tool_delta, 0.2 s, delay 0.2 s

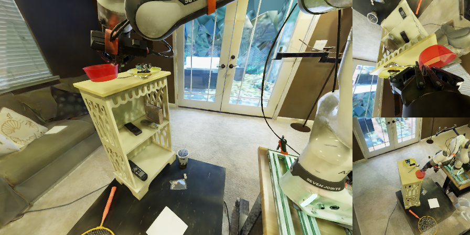R -230 86 531, -38 78 50, -91 -20 -38, 6. Camera 902, -2 52 86, 100 4 0

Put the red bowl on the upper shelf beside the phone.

R543442455499498502494
